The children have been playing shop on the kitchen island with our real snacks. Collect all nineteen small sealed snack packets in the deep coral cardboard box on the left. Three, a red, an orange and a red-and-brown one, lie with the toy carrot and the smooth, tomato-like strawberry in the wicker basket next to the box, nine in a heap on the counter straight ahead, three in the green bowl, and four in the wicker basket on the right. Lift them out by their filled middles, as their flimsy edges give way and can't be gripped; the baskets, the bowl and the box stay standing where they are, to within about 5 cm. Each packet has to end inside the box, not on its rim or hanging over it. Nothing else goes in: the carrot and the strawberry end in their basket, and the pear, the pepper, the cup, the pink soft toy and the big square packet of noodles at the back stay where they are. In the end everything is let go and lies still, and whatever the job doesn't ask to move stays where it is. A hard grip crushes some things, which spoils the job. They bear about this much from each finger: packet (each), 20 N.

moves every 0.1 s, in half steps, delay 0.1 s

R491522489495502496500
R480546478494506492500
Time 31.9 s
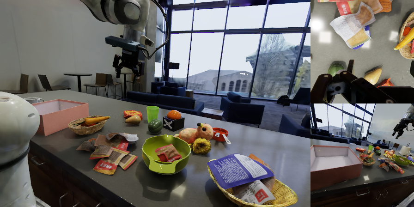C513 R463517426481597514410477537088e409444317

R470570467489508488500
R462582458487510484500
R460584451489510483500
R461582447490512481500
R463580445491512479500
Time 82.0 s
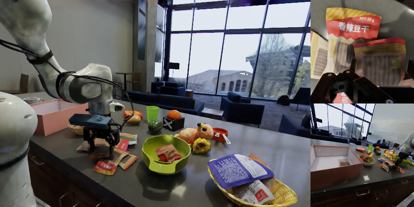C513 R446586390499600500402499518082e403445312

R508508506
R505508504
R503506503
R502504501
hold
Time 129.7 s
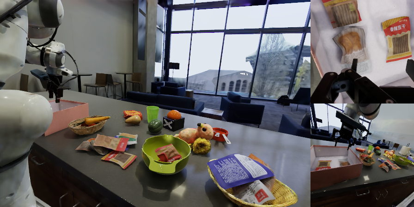C513 R344555478480598508419479555078e401455367

R584498419495520503500
R570498429497518503500
R573498425497518503500
R574498424497518503500
R582500420496520505500
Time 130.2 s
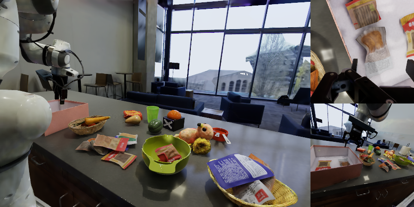C513 R357555470481598508426480564078e403450357

R569500430497518503500
R570498429497518503500
R573500425497518503500
R578500422497520503500
R566500430499516504500
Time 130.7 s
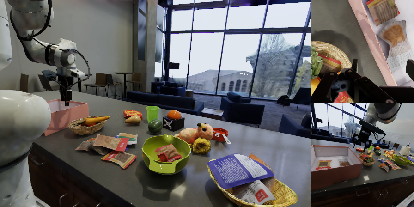C513 R371555461482598507434482573078e405447348

R569500430499518504500
R570500429499518504500
R579500425497518503500
R564500433499516504500
R565500432499516504500
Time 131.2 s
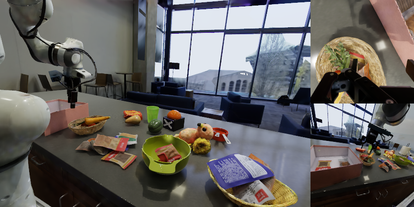C513 R385555453483598508442484580078e406445339

R566500427499516504500
R574502424497518503500
R561502431497514503500
R562500429497516503500
R563500428496516505500
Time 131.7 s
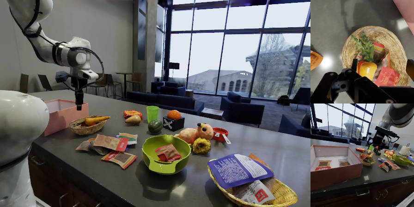C513 R397556446484598509451485586078e406444330

R571500421496518505500
R559500430496516505500
R559500427498516506500
R560500425496516505500
R568502422496518505500
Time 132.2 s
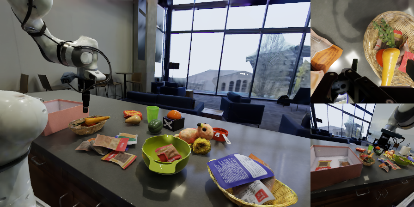C513 R411556438485598509461486591078e406444323

R555500431496514505500
R559500430496514505500
R562502426497514503500
R573502423496516502500
R558504431496510502500
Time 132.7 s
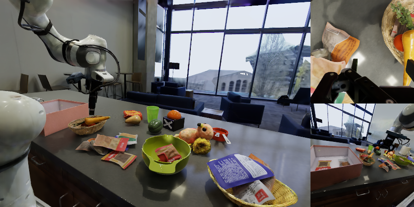C513 R423556430484598510474487596078e406444317

R562504429496510502500
R563504428497512500500
R573506423496514499500
R558506431497510500500
R557516433496510502500
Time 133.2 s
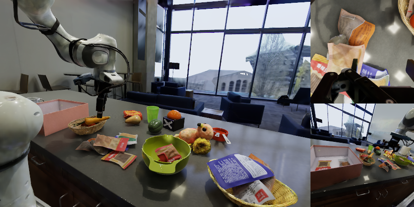C513 R437556421485598510485488598078e405444313

R557528433496510502500
R559536432494512500500
R550534440497510500500
R537540453497506500500
R525546464500502500500
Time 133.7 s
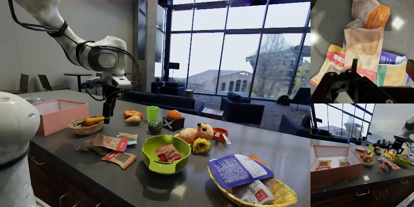C513 R447560413485599509495490599078e405445313

R519548471498500499500
R516548474
R515542476500500500500
R514536478
R512530479
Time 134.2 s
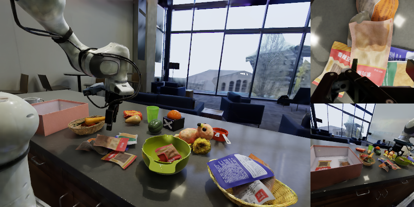C513 R450567411486599508498491600078e406444315

R510528479
R508526481500498500500
R507526482
R504522483
R503518484
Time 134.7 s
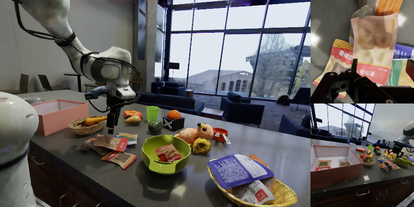C513 R452570410486599508499492600078e407444317

R500514484
R500510484
R500508484
R500508484
R499508486
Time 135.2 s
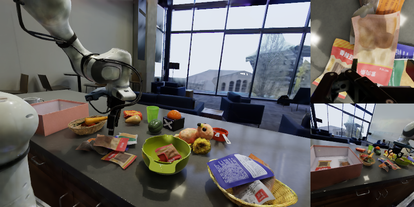C513 R452571409486599508498492600078e408444318

R498504490
R495500496
R494496500
R495494503
R495494503
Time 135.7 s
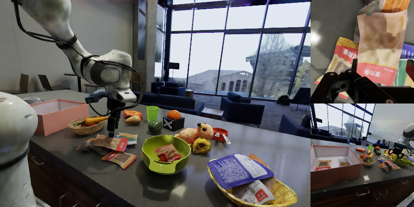C513 R453572408486599508497492600078e407444318

R496496502
hold
hold
hold
hold
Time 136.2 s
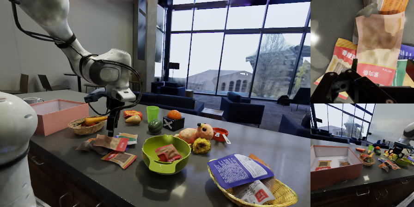C513 R452571408486599509497491600078e407444317

hold
R496506502
R495512503500502500500
R492516506
R494520508498504499500
R496518507
R496520507
R498522509497506500500
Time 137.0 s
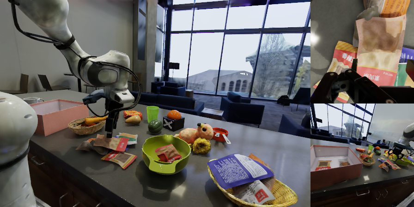C513 R451573408486599509497491600078e407444318

R497524510497506500500
R497526510496506499500
R497528510496506499500
R495528512496508499500
R495528512497508500500
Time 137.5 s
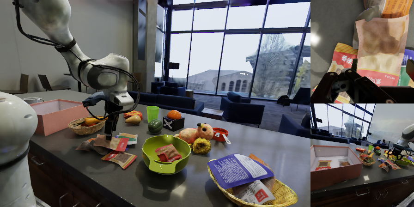C513 R450576408486599508498492600078e408444320

R495528512497508500500
R497524510497506500500
R494524510497506500500
R494524510
R493526512
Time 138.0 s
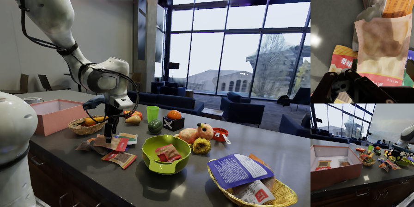C513 R450579408486599507500493600078e409444324

R493528512
R493528512
R493528512
R493528512
R493524512
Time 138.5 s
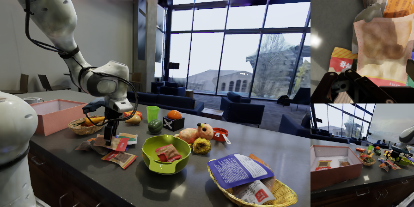C513 R449583408486599507501493600078e411444327

R493526512
R493526512
R493528512
R494524510
R495518509
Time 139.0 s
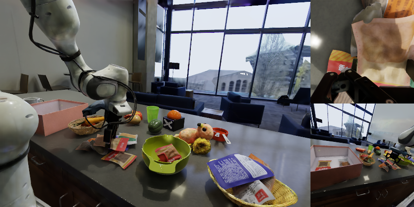C513 R449586409486599507502493600078e412444329

R495512509
R495508509
R495508509
R495508509
R496508507
R498506506
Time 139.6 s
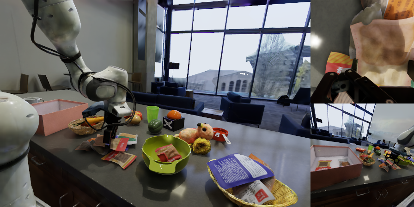C513 R448587409486599507502493600078e413444331

R502504504
R503500503
R506498502
R505496504
R503496503
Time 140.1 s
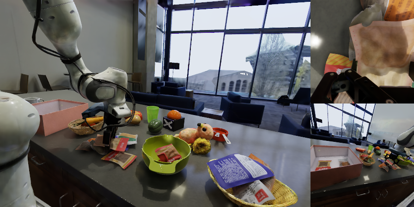C513 R448588410486599507502493600078e413444332

R502496504
hold
hold
hold
hold
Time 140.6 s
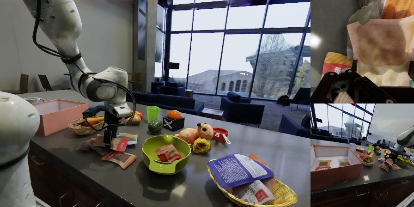C513 R448588410486599507502493600078e413444332

hold
hold
hold
R498500499497500500491
R498500499498500499491
R498500499498500499492
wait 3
R500500497498500499506
R501500498498500499506
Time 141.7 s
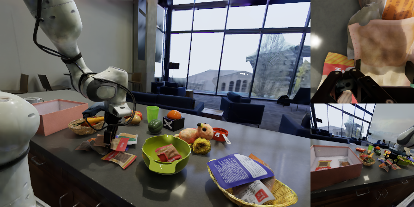C513 R448588410486599507502494600070e413444332

R500500500500500500505
hold
R500500500500500500493
R500500500500500500493
R500500500500500500494
